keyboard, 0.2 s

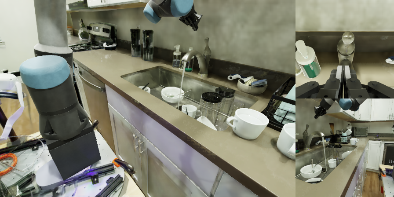R 247 46 834, 59 64 48, 63 0 -78, 1. Camera 350, 0 50 87, 100 0 0

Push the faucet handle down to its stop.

> d38 f9 w25 x1
